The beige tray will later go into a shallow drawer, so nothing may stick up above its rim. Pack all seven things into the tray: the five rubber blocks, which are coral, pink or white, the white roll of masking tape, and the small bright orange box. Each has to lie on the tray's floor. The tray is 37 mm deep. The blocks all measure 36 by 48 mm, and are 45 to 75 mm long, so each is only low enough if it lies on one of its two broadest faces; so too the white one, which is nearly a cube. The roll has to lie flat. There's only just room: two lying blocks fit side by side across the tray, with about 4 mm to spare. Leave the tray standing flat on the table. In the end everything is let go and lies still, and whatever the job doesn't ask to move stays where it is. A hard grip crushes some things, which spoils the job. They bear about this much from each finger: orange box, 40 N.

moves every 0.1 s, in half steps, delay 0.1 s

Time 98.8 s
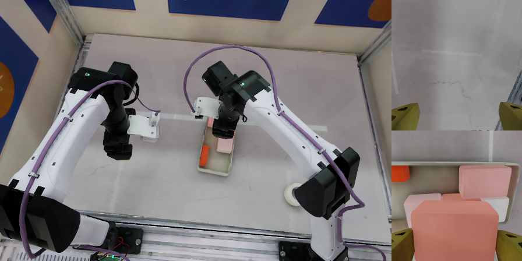C567 R524673330496599516519485597065 L454662309497600493505493400071

R470526483 L475514513
R479530488 L483518510504500496500
R485530491 L487520509502498496500
R485528493 L485522512502496496500
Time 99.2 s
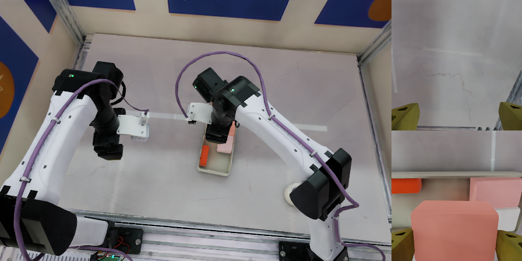C567 R520674327496599515518486597065 L449661309498600494507494400071

R483530492 L487520511504494496500
R481534488 L487520511503494494500
R483536488495500494490 L487520511503494494500
R489536489495500494490 L493518513503496494500
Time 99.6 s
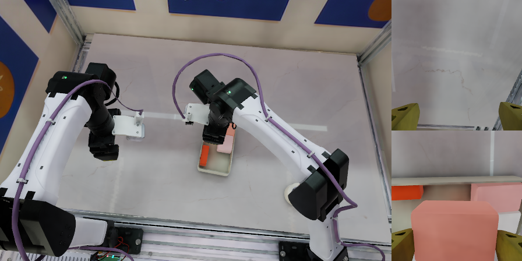C567 R518675327496599515519486597065 L445662309498600494510494401071

R493530493495500494490 L501518512501498494500
R495520494 L507516511501500494500
R496514496 L507516509501500494500
R498514496 L507516509501498494500
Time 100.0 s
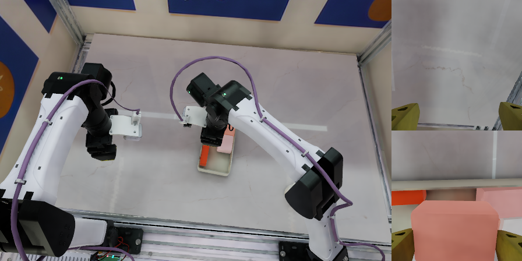C567 R517677326497599514519487597065 L444662309499600495511495401071

R496514496 L507516509501498494500
R498512496 L507514509
R498510496 L505510508
R500506498 L503508506
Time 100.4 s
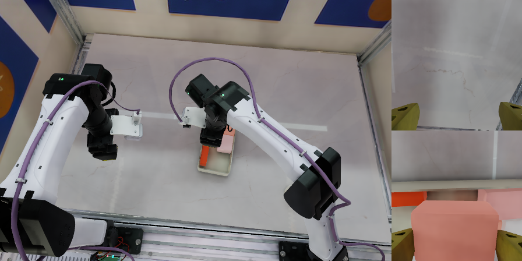C567 R517679326498599513519487597065 L445664310500600496511496401071

L500506502
L500504500
hold
hold
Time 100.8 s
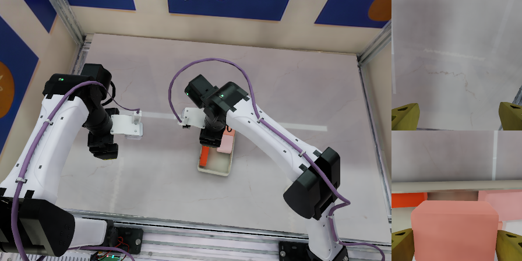C567 R516679326498599514519487597065 L445664310502600496511496401071

hold
hold
hold
hold
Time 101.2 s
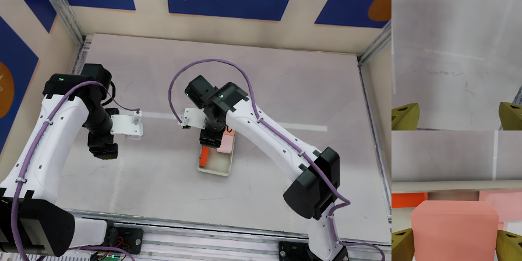C567 R517679325498599513519487597065 L445664310502600496511496401071

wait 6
R502498502
R505498506502502500490
R505502506
R505508506
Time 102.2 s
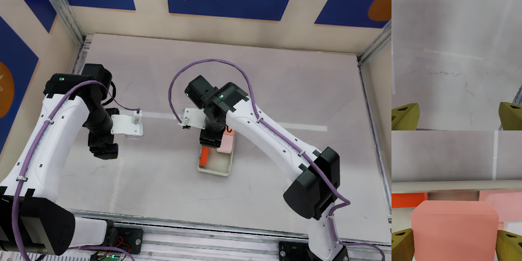C567 R517679325498599513519487597065 L445664310502600496511496401071

R502510504
R503508506
R499504506
R497502506
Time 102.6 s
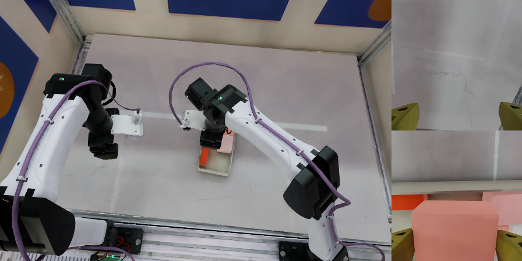C567 R517682325499599513519488597065 L445664310502600496511496401071

R495502507
R493500507
R494500505
R494500505
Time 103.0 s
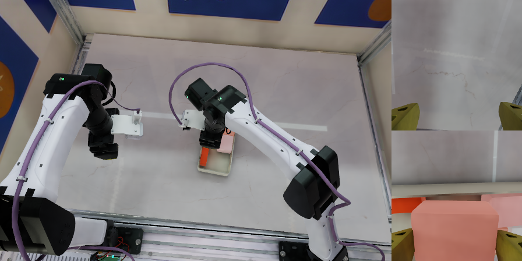C567 R517682326499599514519487597065 L445664310502600496511496401071

R494500505
R494500505
R494500505
R494500505
R494498505
R494494505
R494492505
R496492502
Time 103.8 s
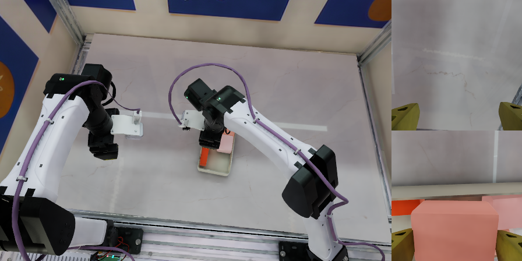C567 R516683326499599514520487597065 L445664310501600495511495401071

R498496500
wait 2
R500504498500500498490
R500510498498500498490
R500516498496500496490
R502522498496500496490
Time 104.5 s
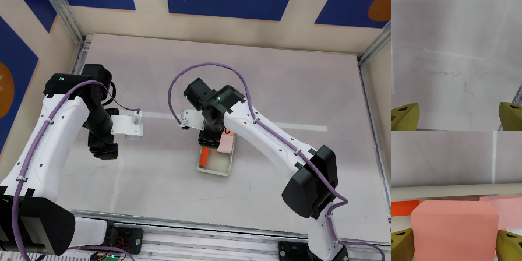C567 R516683326499599514519486597065 L445664310501600495511495401071

R502522496494500497490
R503518494494500497490
R508520497501498510490
R510520501504498520490
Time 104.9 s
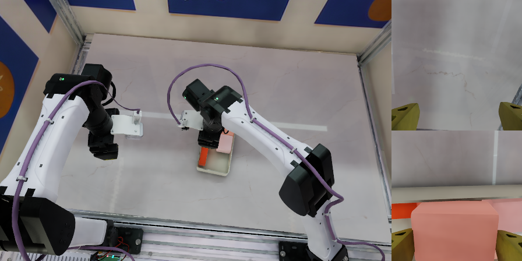C567 R516685327500599513519487597065 L445664310501600495511495401071

R510516501506498521490
R501492508509496529490
R501488510507494531490
R501486510507492531490
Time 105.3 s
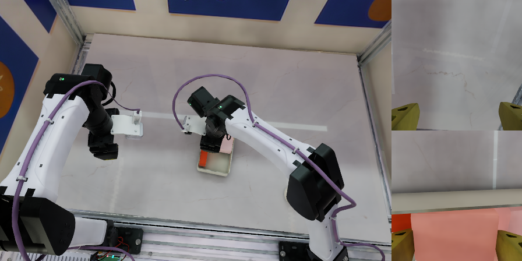C567 R517691325495599515520487597065 L445664310501600495511495401071

R499488510506492523490
R499492510506494518490
R499492508505494514490
R499494508505496512490
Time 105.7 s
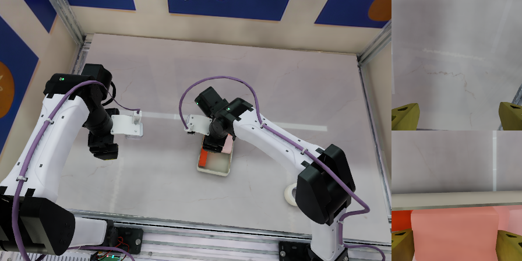C567 R517691326487598516520487597065 L445664310501600495511495401071

R499494506503496510490
R501492506503496510490
R502494504503496508490
R504494502501496506490
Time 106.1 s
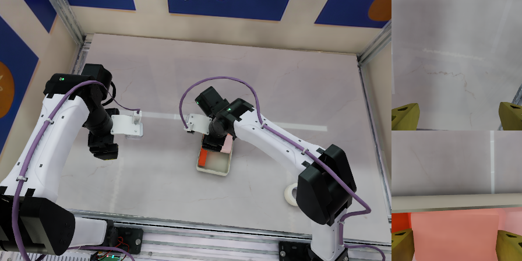C567 R517691327486597517520486597065 L445664310501600495511495401071

R504494500501496506490
R504494500501496506490
R504494500
R504494500
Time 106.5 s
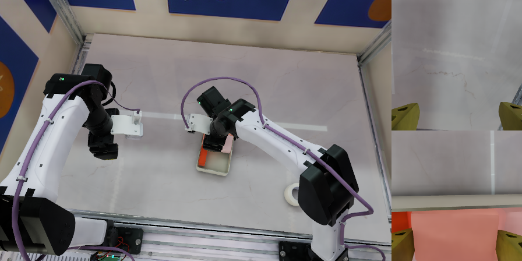C567 R517692327484597517520486597065 L445664310501600495511495401071

R504494500
R504494500
R504494500
R502494500
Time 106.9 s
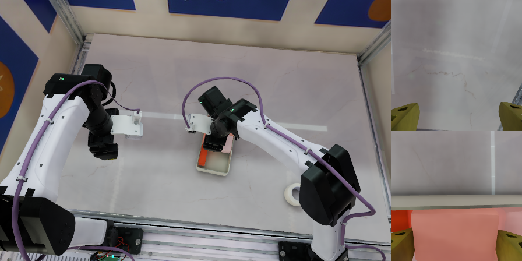C567 R517691327482597517519486597065 L445664310501600495511495401071

R502494500
R502494500
R502494500
R502494500
R502494498
R502496498
hold
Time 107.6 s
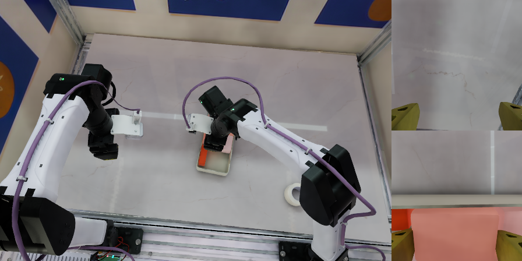C567 R517691327482597517518486597065 L445664310501600495511495401071

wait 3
R500504496
R500506496
R500506496
R500506496
R498504496498500500514
